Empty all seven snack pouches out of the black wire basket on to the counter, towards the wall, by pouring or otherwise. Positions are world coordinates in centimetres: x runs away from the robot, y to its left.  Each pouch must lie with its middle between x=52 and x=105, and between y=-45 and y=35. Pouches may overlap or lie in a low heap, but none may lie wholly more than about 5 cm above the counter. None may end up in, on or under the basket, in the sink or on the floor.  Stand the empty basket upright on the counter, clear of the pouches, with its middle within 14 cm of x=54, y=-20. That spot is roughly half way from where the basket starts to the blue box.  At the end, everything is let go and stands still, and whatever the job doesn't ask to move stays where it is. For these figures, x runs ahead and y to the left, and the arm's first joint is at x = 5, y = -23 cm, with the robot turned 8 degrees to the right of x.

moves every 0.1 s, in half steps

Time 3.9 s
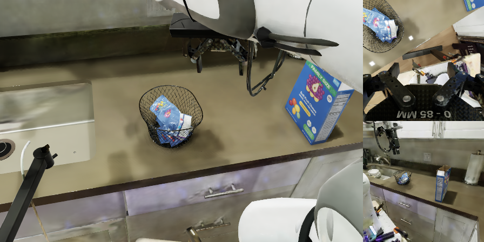C546 R528607388519598500594482471088e548540272

R502512509501498502460
R504522516500498506460
R506546533501496513460
R508566548501492519465
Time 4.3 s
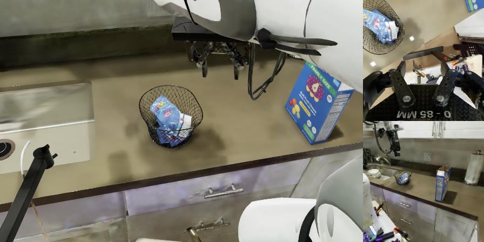C546 R528610390517599501594484471062e548540273

R507568550500492521474
R507576552500492523484
R502578552501490525493
R501576550501490525500
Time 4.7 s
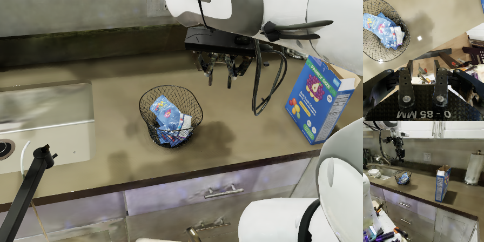C546 R530621398507600502597494475041e550538279

R499582549503490528500
R495584548502488530500
R494582546503488528500
R490584543502488530500
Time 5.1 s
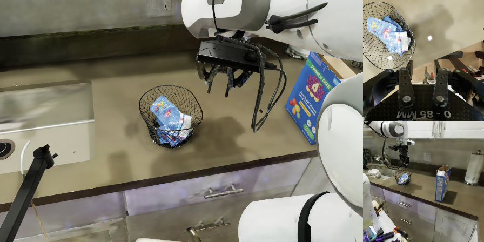C546 R530634404494600503598507479041e552536286

R485580539502488530500
R484574535502488530500
R486558527504490524500
R486548521503492519500
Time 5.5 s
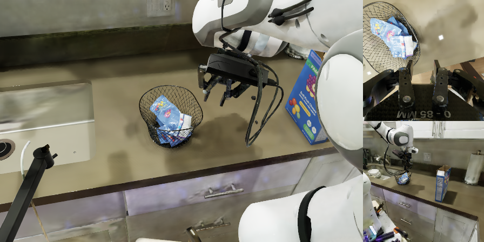C546 R529644408481598502597520484041e554534294

R485538517503492518500
R486532515504494516500
R488528513504494516500
R491524512505494514500
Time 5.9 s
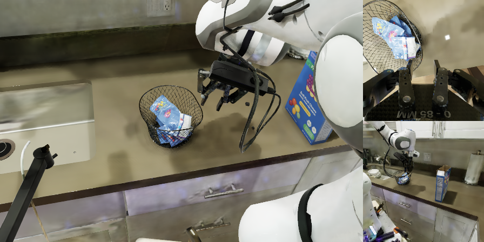C546 R527649409474596502595527487041e554534299

R491522512505496512500
R491520512503496511500
R491520510504496509500
R491518510504496509500
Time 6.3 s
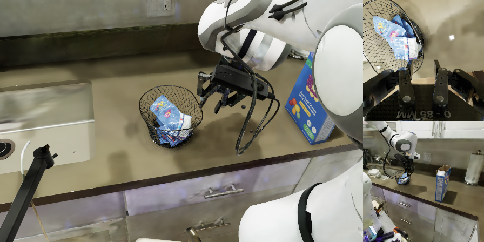C546 R526652409469595502594531488041e555534301

R493514511504498507500
R495508509503498505500
R498504508
R498502508
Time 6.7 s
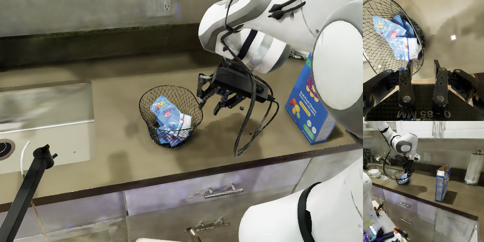C546 R526653409468595502594532489041e555534302

R498500508
R498500508
R498502508
R498502506
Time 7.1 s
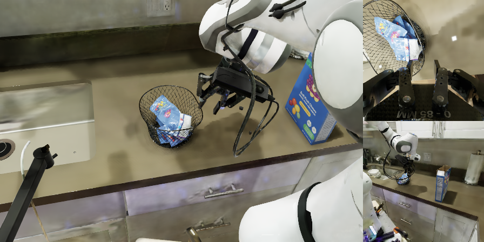C546 R526653410467594503594533490041e555534303

R499502504
hold
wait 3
R495512503
R491524504
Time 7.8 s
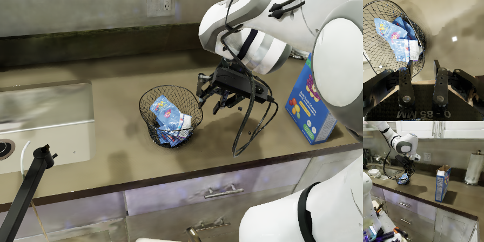C546 R525654411467594503594534490041e555534304

R482544503502502501500
R479560502
R479564500
R482560499
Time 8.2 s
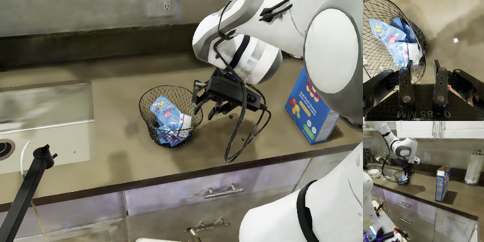C546 R522661412466594504593534489041e555534309

R485546500
R490532499
R492516498501500498460
R494506498501500498460
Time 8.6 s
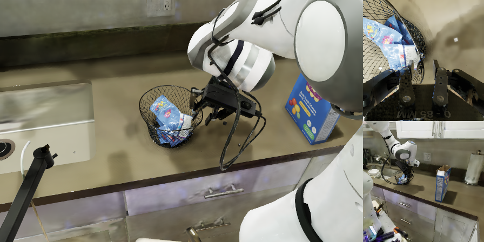C546 R521666412466594504593534489034e554535313

R494500498501500498462
R497500497500500500471
R497500497500500500481
R497500497500500500490
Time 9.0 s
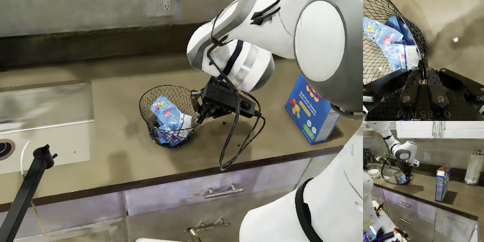C546 R521666412466594504593534489005e554535313

hold
hold
hold
R503500497
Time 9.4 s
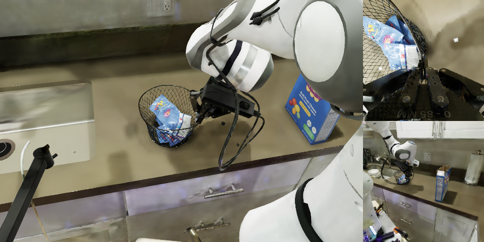C546 R520666412466594504593534490004e554535313

R503500497
R503500497
R503500497
R502488499
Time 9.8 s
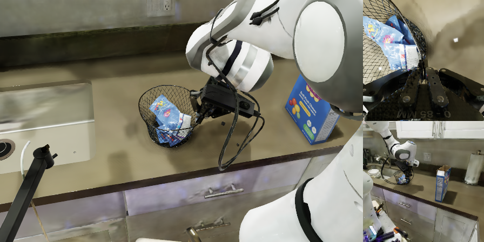C546 R520666412466594504594534490004e554535313

R502474499
R504450509
R503426519
R503432519
R502444517
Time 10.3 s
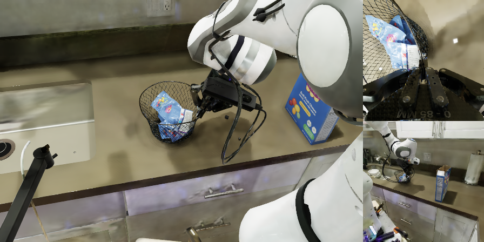C546 R521661413467594505594534490004e554535311

R499460510
R498470506
R499472504
R498472506
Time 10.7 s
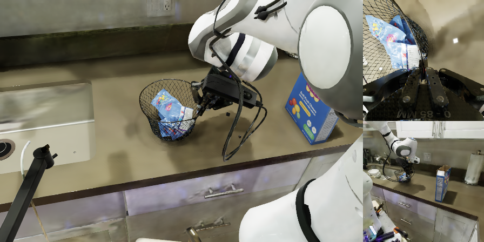C546 R521660414467594504594534489004e554535310

R498474506
R499480504
R501490502
hold
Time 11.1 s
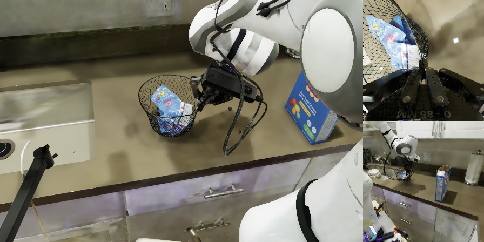C546 R520656415467594504594534489004e554534309

hold
R502504499
R500504500
R498504499
R498504499
R498504499
R498504499
R498504499
R498504499
R494504498498504501497
R492504500496508501497
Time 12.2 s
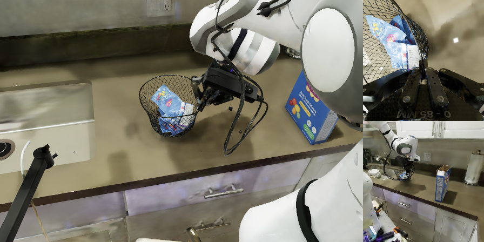C546 R521656414467594504593534488004e554534309

R481500501488520505497
R473496501481532507497
R464490504476540512497
R456488511473544513497
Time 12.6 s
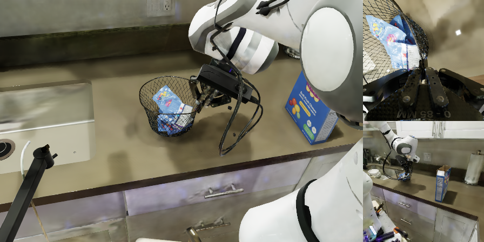C546 R519656413465594501590534472004e554534309

R448486515473546515497
R445486518473548515497
R441486517471548517497
R441484519471548517497
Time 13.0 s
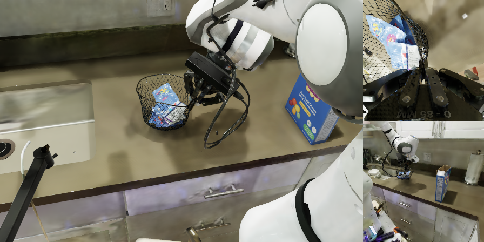C546 R513655413459591497578533448004e554535312

R440482521471548517497
R438480520471548517497
R438480522471550517497
R436478522471550517497
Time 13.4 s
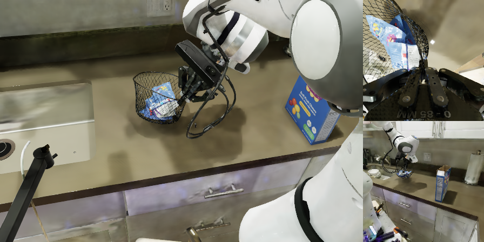C546 R506653415453588495561529426004e553535315

R435478524471548517497
R435478526471548517497
R436478530471548517497
R436478530471548517497
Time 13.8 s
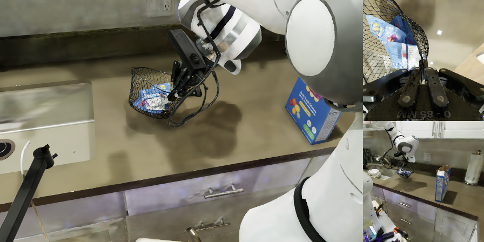C546 R499650417446584495540520411004e553536317

R435478532471548517497
R435478534471550517497
R438478537471548517497
R441480540470548519497
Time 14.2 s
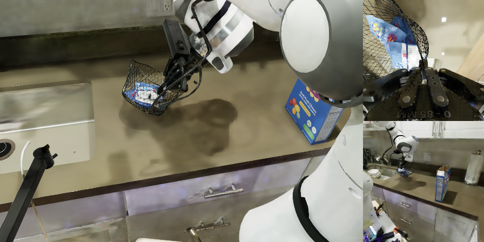C546 R491647420440580496517508402004e552536320

R451482543471544523497
R457484544469542529497
R466488547468538533497
R477490547465534536497
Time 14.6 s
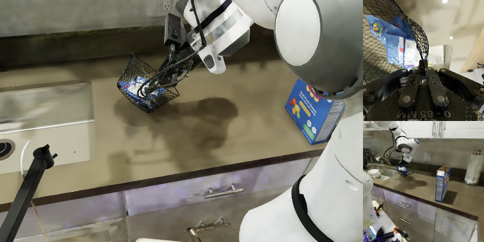C546 R486645423431572498497494400004e552537324

R491492549464532540497
R498494551464530542497
R511498551467524545497
R517498550468518547497
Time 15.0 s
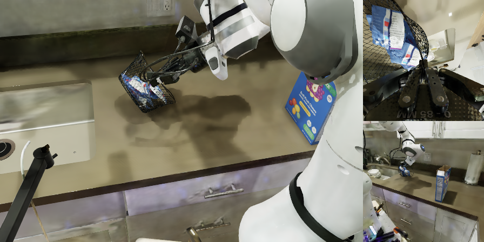C546 R486645427418557496487476404004e554540332

R527494547474512551497
R533490546477506554497
R533482544481504553497
R532476542486504550497
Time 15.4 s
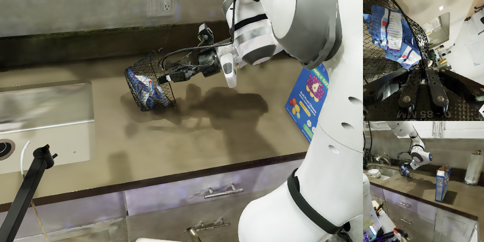C546 R492645431407537493492460409004e558545342

R521470537487504548497
R510464530489502547497
R496462522489502547497
R487462517487504546497
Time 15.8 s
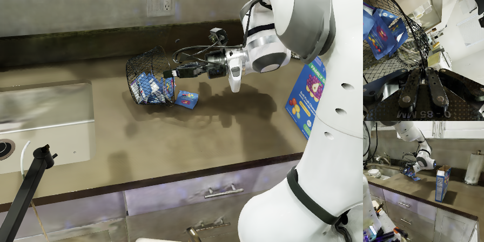C546 R494640432402516491500452412004e562549349

R476464512487504546497
R467466507487504546497
R451468499487504546497
R445472497488504544497
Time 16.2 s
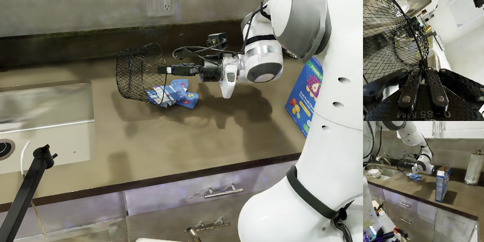C546 R488635431401496490511446416004e563553354

R453480497490504535497
R457488497495506528497
R466490497497506520497
R469490498498506516497
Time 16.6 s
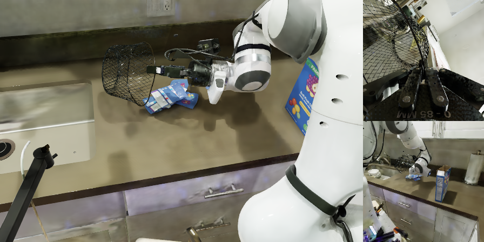C546 R481634429402484490517445418004e562556357

R474490497499506512497
R478492496499506510497
R480494497499506510497
R480496497497508510497
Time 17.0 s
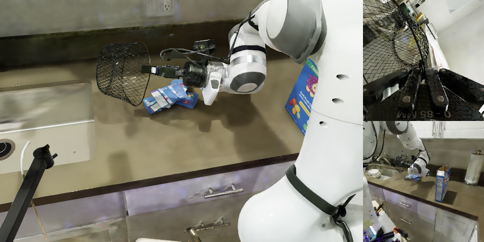C546 R478633428402482490519445419004e562556357

R478496496497508510497
R478498496498506508497
R484498498500506506497
R489498501500506506497
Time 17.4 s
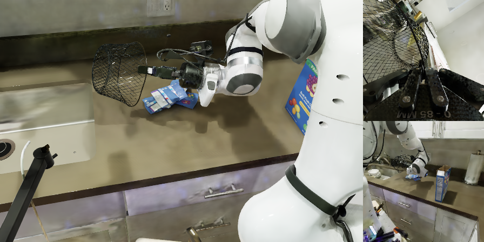C546 R476632427402480490520445419004e561556357

R493500504500508506497
R495500505498508506497
R495500505499506504497
R495500503499506504497
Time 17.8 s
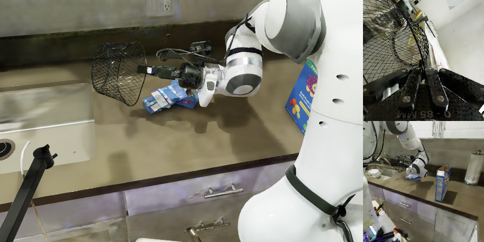C546 R476632427403479491519445419004e561556357

R497502503501506504497
hold
hold
hold
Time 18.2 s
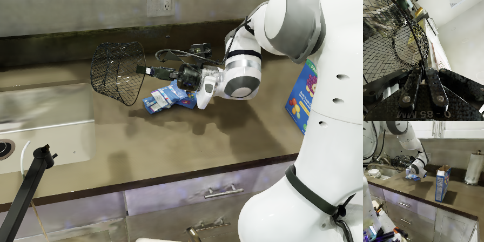C546 R475632427403478493518445418004e561556357

hold
hold
hold
hold
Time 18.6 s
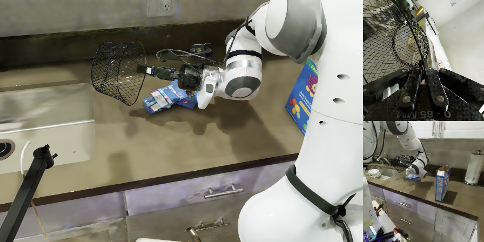C546 R475632428403477494518445418004e561556357

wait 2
R497494495502498494497
R498488491505498491497
R503478482514494479497
R508466471523492469497
R520464458528490458497
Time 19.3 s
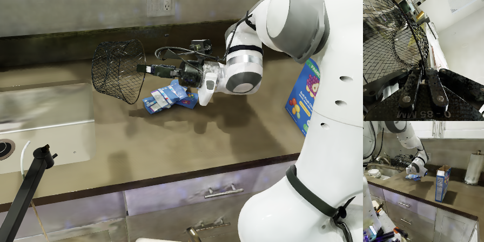C546 R475630427402484490517449416004e561553354

R531464448532490453497
R549478441532490451497
R563488438532492451497
R577502440532492453497
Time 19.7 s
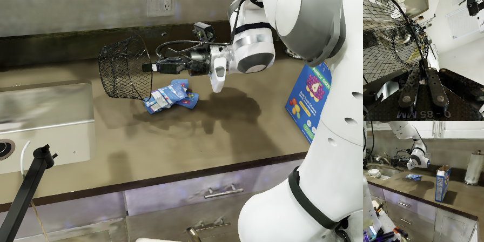C546 R481628421402507484512460409004e559545342

R584512442534492453497
R591522446533492455497
R595526449533494457497
R574520458524496467497
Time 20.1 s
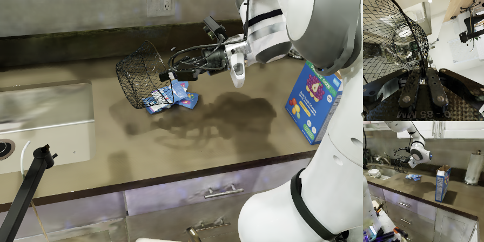C546 R493631415406530483509472404004e559539331

R577508461524496467497
R583500461526494466497
R573496468523494471497
R579492468525494470497
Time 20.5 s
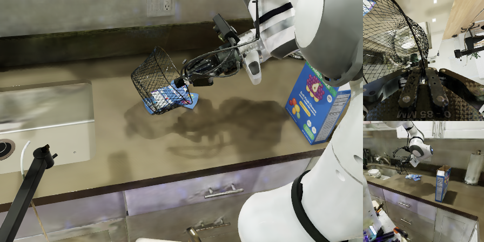C546 R503633411412544484509482402004e558537322

R588496468525494468497
R578498472523496471497
R585500471523496469497
R591502471525494468497
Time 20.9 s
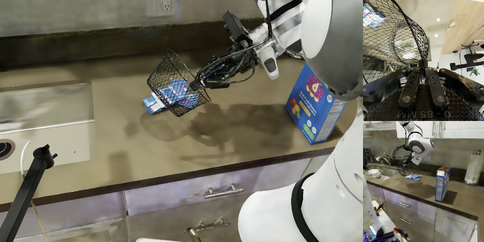C546 R515634409420558486510491401004e557535314

R580502474523494471497
R584504475525494470497
R589508477527494468497
R578508480524496471497
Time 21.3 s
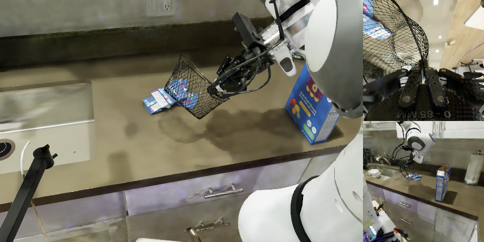C546 R526636407429570491513500401004e556534307

R584510480525496470497
R591512479528494466497
R574510481523494471497
R578512482525494470497
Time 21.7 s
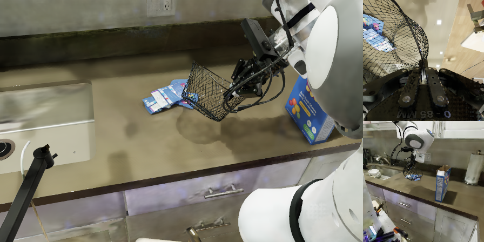C546 R537639405440580497516509402004e554534300

R583518483528492466497
R591526486531492461497
R592530484534490458497
R581536485535490456497
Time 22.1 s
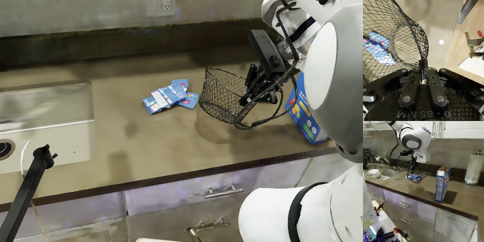C546 R550644405455589507523519404004e552535294

R573540485535490456497
R560546485535490456497
R554552486536488454497
R539556486530490458497
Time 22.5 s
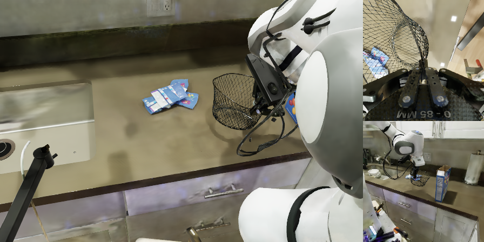C546 R558652405473594520531529409004e549536289

R527552487525490468497
R515544490520492474497
R507532496517494482497
R501524502513496489497
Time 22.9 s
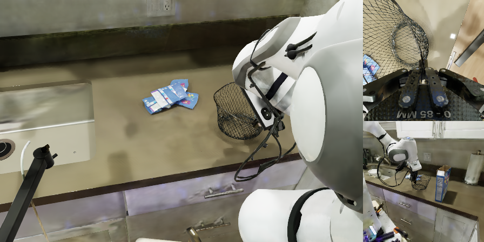C546 R561660402485595527538531413004e548536288

R500520506510496494497
R499518510507498498497
R499518512
R499518512
